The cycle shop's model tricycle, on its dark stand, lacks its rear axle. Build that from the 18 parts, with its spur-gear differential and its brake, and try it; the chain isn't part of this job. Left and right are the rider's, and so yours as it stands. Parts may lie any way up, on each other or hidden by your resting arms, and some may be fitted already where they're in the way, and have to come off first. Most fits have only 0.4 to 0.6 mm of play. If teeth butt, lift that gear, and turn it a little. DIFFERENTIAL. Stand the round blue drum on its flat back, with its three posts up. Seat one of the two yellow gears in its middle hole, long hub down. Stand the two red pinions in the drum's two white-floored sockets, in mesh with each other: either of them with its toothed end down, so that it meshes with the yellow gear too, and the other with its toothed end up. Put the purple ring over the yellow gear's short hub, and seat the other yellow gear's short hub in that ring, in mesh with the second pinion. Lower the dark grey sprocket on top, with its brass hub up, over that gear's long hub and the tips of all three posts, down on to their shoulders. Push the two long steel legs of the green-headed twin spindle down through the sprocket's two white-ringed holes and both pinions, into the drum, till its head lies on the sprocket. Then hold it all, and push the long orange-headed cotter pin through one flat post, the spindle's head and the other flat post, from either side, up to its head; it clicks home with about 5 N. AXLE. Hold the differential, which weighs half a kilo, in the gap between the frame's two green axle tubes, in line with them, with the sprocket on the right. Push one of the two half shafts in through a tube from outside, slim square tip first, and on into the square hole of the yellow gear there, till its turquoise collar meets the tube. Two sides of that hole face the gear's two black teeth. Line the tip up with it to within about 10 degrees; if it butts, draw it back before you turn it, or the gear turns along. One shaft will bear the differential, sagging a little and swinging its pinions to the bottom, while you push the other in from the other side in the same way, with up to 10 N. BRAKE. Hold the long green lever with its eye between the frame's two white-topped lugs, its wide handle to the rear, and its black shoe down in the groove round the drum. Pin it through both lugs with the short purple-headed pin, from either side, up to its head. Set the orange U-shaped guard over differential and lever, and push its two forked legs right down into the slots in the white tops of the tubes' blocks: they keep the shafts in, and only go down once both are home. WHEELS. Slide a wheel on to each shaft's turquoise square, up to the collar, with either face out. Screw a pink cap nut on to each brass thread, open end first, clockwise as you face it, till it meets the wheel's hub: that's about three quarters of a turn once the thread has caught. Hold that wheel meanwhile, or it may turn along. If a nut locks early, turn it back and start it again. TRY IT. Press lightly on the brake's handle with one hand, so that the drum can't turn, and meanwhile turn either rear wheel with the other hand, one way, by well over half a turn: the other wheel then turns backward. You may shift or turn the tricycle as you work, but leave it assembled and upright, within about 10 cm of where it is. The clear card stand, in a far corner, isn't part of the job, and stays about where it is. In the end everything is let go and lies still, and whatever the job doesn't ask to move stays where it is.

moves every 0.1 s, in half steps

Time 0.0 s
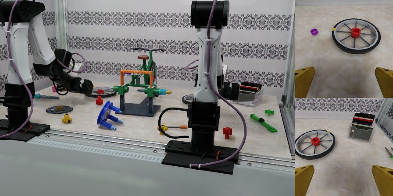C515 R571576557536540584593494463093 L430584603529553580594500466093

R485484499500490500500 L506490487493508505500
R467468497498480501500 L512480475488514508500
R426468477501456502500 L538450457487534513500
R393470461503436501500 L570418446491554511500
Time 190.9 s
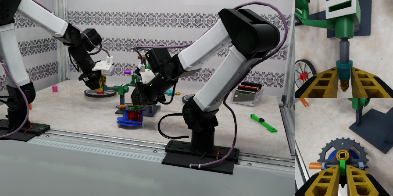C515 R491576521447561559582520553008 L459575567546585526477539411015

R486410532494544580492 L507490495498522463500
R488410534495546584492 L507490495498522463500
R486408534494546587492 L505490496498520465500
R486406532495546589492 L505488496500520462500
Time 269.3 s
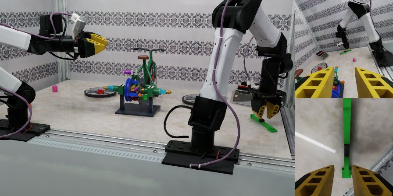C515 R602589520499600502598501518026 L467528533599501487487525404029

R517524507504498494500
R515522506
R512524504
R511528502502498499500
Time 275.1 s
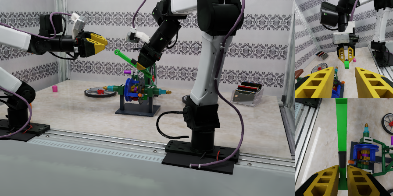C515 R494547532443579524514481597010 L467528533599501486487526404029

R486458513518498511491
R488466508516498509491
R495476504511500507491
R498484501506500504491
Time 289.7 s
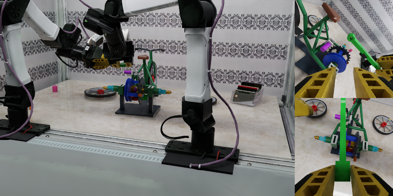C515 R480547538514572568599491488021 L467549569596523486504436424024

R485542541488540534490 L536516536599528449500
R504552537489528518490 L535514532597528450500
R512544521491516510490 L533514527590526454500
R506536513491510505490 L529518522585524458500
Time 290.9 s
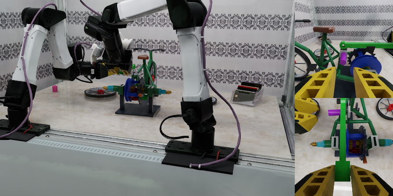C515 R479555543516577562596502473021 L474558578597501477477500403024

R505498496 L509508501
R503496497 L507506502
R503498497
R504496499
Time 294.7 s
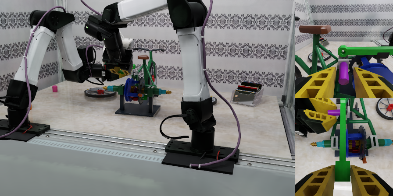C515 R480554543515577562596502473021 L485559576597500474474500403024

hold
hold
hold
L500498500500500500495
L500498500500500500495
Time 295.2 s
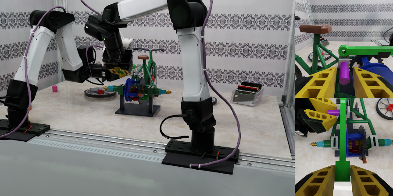C515 R480554543515577562596502473021 L485560576597500474474500403021

L500498500499500498492
L500498500499500498492
L500498500501500497492
L499496498501500497494
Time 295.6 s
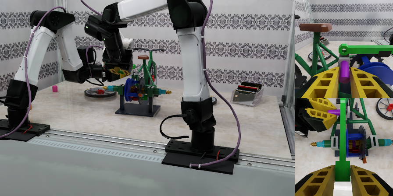C515 R480554543515577562596502473021 L485560576597500474474500403012

L499494498501500497495
L499494498502500499495
L499494498502500499495
L497494499502500499506
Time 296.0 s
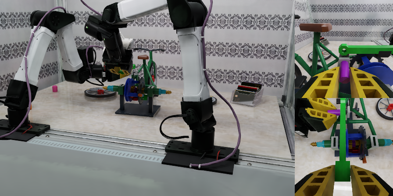C515 R480554543515577562596502473021 L485560576597500474474500403012

L499494498
L499496498
L499496498
L497496499
L499496498
L499496498
L499496498
L499496498
L499496498
L499496498
L499496498
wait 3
L492498503
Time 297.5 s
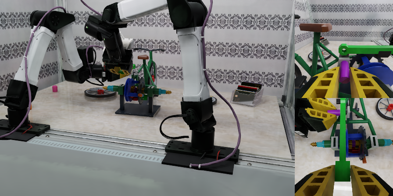C515 R480554543516577562596502473021 L485560576597500474474499403012

L485498505
L480498505
L478498503
L475498507
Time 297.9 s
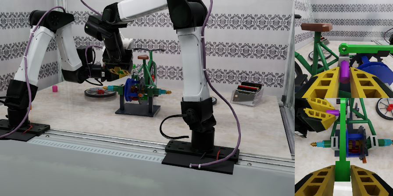C515 R480554543516577562596502473021 L484560576597501475475499403012

L473498507
L473498507
L474500505
L480500505
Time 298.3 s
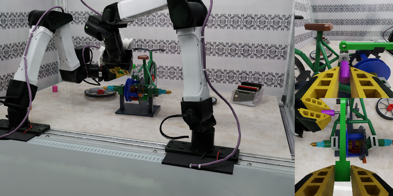C515 R480554543516577562596502473021 L481560577597501474474500403012

L484498503
L488498502
L489498504
L489498504
L489498504
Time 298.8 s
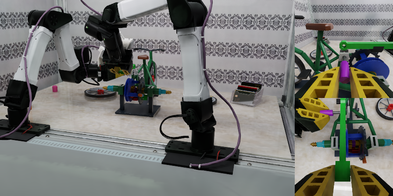C515 R480554543516577562596502473021 L480560577597500474474500403012

L492498503
L496500501
hold
hold
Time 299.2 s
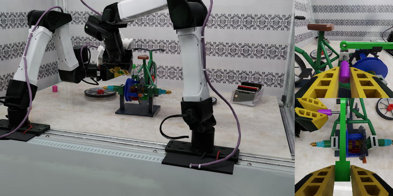C515 R480554543516577562596502473021 L479560578597500474474499403012

hold
hold
hold
L500504500
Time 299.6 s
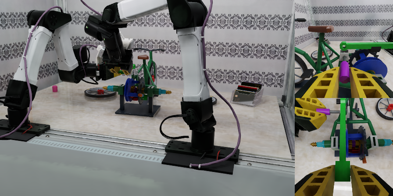C515 R480554543516577562596502473021 L479559578597500474474501403012

L503506497
L506506498
L506506498
R506502498502500499490 L503514497495500504500
R510504499503498497490 L502522495491500505500
R509506497 L502520495489500506500
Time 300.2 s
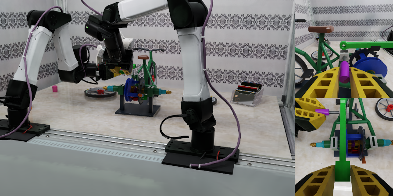C515 R480554543516577562596501473021 L478559578597500474474502403012

R509508497 L502520495489500506500
R504510499 L502520495491500505500
R502514499 L502520495491500505500
R502516499 L502520495491500505500
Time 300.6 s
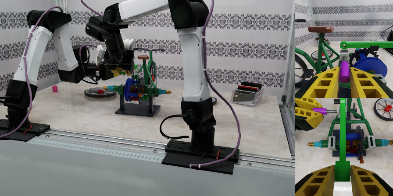C515 R481555543517577562596500473021 L478559578597500474474502403012

R501518502 L502520495489500506500
R499518503 L503518497491500505500
R499518503 L502514499493500505500
R498518501 L502514499493500505500
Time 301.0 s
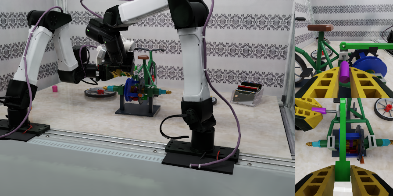C515 R481556543517576563596500473021 L478560578597500474474501403012

R497522499 L501514497493500505500
R497522499 L501512497493502505500
R499524496 L501512497493502505500
R499526496 L501510497492502503500
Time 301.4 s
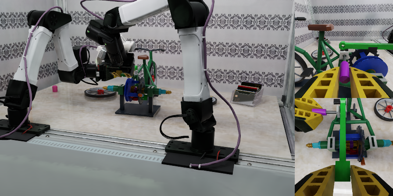C515 R481557544517575564596501473021 L478560578597500475475501403012

R500526494 L501510496492502503500
R500524494496496499490 L501510497492502503500
R499524492494496500490 L501510496493502505500
R499524492493496498490 L501510497493502505500
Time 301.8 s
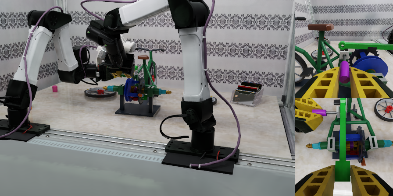C515 R481557544517574565596502473021 L478560578597500475475501403012

R499522492493496498490 L501508497492502503500
R499522492493496498490 L501508496492502503500
R499522492493496498490 L501508497492502503500
R499520490491498499490 L501508497492502503500
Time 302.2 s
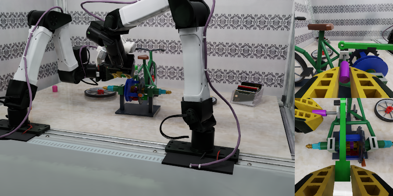C515 R482558544517574566596502473021 L478560578597500475475501403012

R497520491491498499490 L501508496492502503500
R497518492492498501490 L501508496492502503500
R495516493492498501490 L501508497492502503500
R498516494494498500490 L501510497492502503500
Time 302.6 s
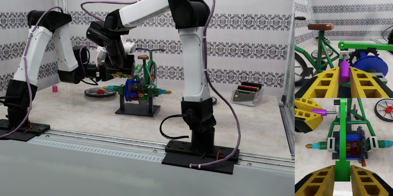C515 R482558544517574566596502473021 L478560578597500475475501403012

R495514493494498500490 L501510497492502503500
R498514494494498500490 L501508497492502503500
R498512494494498500490 L501508497492502503500
R498512494494498500490 L501508497492502503500
R496510495 L501508497492502503500
R498510494 L501506497492502503500
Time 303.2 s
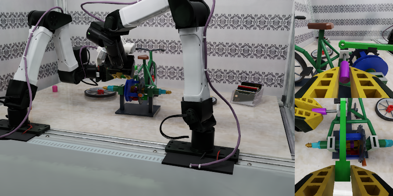C515 R481558544517574565596502473021 L478560578597500475475501403012

R499508496 L501506497492502503500
R499508496 L501506496492502503500
R499508496 L501506497492502503500
R499508496 L501506496492502503500
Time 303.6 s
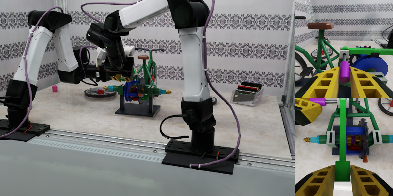C515 R481561542515578561597501475021 L478560578597500475475501403012

R503492508506502498490 L501506496492502503500
R504484511509504497490 L501506497494500502500
R504484511509504497490 L501506497494500502500
R504484511509504497490 L501506497494502502500
R503488509506502498490 L501502497496500501500
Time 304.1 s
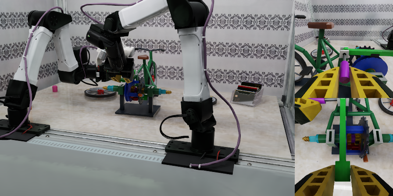C515 R481561542515578561597501475021 L478561578597500475475500403012

R503490508502502499490 L501496497500500500500
R503490508 L501496497
R500492506500502500490 L501496497
R500492506498502501490 L501496497
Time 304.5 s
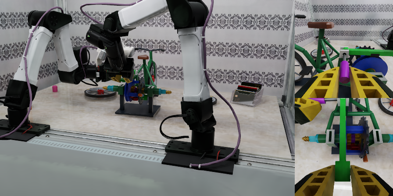C515 R481561542516578560597500475021 L478561578597500475475500403012

R499494504496502501490 L501496497
R499494504 L501496497
R499496504495500504490 L501496497
R499496504495500504490 L501494497
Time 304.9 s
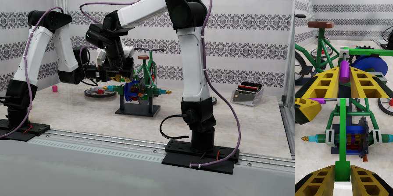C515 R481561542516579559597499475021 L478561578597500475475499403012

R499496504 L501494497
R499496504 L502494499
R499496504 L501494497
R499498504 L501494497
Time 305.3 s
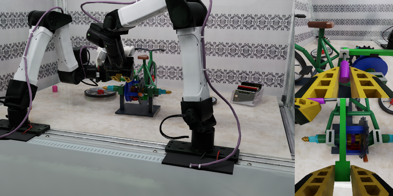C515 R481561542515580558597500475021 L479561578597500475475499403012

L502494499
L502494499
L501494497
L501494497
L506492498502502499507
L511488496504502499500
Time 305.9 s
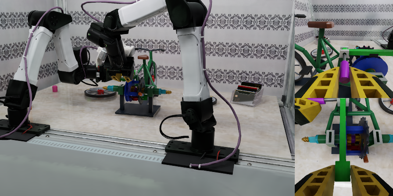C515 R481561543515580558597500475021 L479561578597500475475499403012

L513488495
L513488495
L512488498506502498500
L508486499508502497500
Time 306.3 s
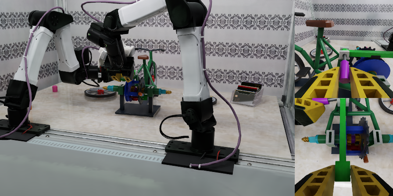C515 R481561543515580558597500475021 L480561577597500476476498403012

L510486499508502497500
L512486498507502495500
L514486497505504496500
L517486494506504498500
L517486494506504498500
L515486495506504498500
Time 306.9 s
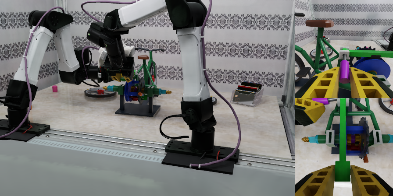C515 R481561543515580558597500475021 L480561577597501476476499403012

L515484495505504496500
L515484495505504496500
L515484495505504496500
L515486495506504498500
L515486495506504498500
L515486495506504498500
L515482495505504496500
L515480495505504496500
L515478495505504496500
L516478497504504499500
L516474497506504498500
L516472497505504496500
L516472497507504495500
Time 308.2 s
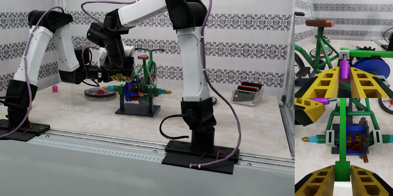C515 R481561543515580558597500475021 L480561577597501476476498403012

L516472497507504495500
L516472497507504495500
L516472497507504495500
L516472497509504495500
L516472497509504495500
L516472497509504495500
L516472497507504495500
L516472497507504495500
L516472497507504495500
L511474496509504495500
L508476497509504495500
L503478501509504495500
L499482504507502495500
L498484505507502495500
L498484505507502495500
L498484505507502495500
L499484504507502495500
L498484505507502495500
L498484505507502495500
L498484505507502495500
L499484504507502495500
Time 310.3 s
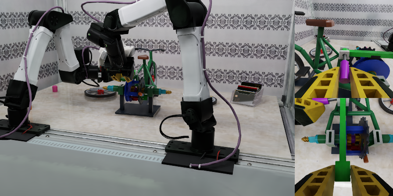C515 R481561543515580558597500475021 L480561577597501476476496403012

L499484504509502495500
L499484504509500495500
L499484504511500496500
L499484504509500497500
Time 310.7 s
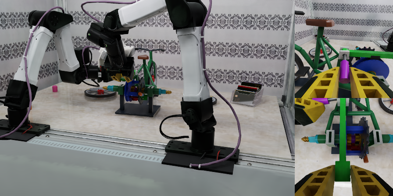C515 R481561543515580558597500475021 L480561577597501475475496403012

L499486504509500497500
L499486504509500497500
L499490504508498497500
L497492503506498498500
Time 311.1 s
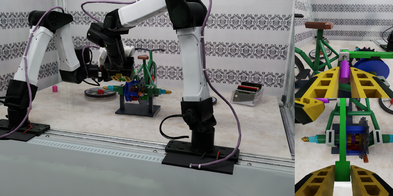C515 R481561543515580558597500475021 L481560577596501474474499404012

L499492503
L499492503
L500492500
L499494503
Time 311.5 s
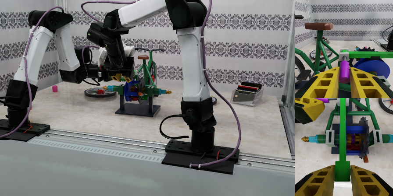C515 R481561543515580558597500475021 L481560577597501474474500403012

L500494500
hold
hold
hold
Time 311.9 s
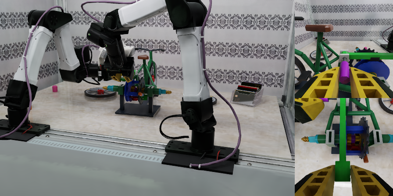C515 R481561543515580558597500475021 L481559577597500474474501403012

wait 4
L502504499
L505504496
L506504498
L506504498
L508506497
L510506499
L512506498
L514506497
L514508497
L516508497
L514508497
L514508497
L514508497
L514508497
L512508498
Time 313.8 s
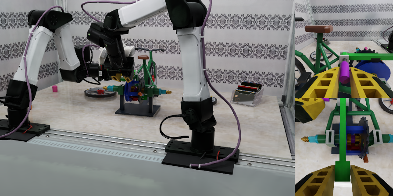C515 R481561543515580558597500475021 L481559577597500474474501403012

L512508498
L508506499
L506506500
L506506500
L506506500
R500500500500500500516 L504508501
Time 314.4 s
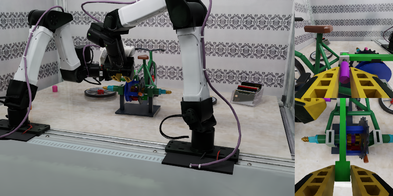C515 R481561543515580558597500475022 L482559577597500475475501403012

R500500500500500500516 L504508501
R500500500500500500514 L501510502
R503496503 L493510505
R505494502 L491510505
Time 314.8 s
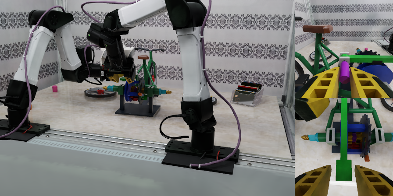C515 R480562542514581556597500475036 L483559577597500475475501403012

R505494502 L491510505
R503494503 L491510505
R505494502 L491510505
R505494502 L491510505
R503494503 L491510505
R503494503 L491510505
R503496503 L492510503
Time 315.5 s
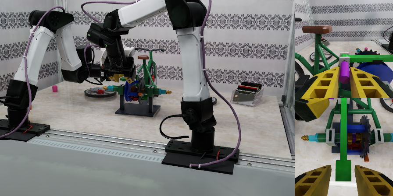C515 R481562542515581557597500475036 L483559577597500474474503404012

R503496503 L494510502
R503496501 L494508502
L496508501494498502500
L496508501494498502500
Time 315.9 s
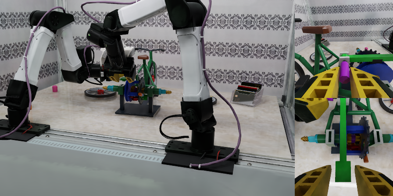C515 R481561543515580557597500475036 L483559577596500474474503404012

L496508501494498502500
L496508501494498502500
L496508501494498502500
L496508501494498502500
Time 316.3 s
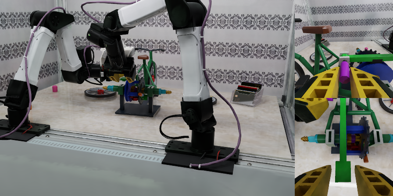C515 R481561543515580557597500475036 L483559577596499474474503404012

L497508499
L497508499
L497508499
L497506499
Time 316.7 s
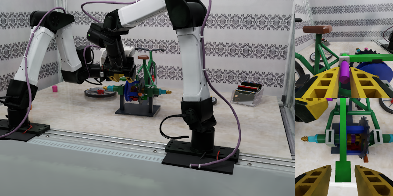C515 R481561543515580557597500475036 L483559577597499474474503404012

L499506498
L499506498
L499506498
L499506498
L499506498
L499504498
L501504497
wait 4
L503498497
L507494495
L509494495
L511494494
L513494494
L513494495
L515494495
L518494496
L520494495
L521494495
L523492494
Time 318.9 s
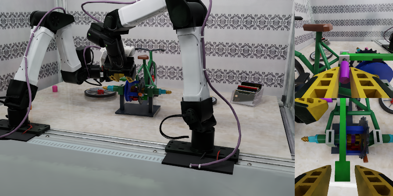C515 R481561543515580558597500475036 L483560577597500475475501403012

L525492493
L523492494
L521492495
L520492495
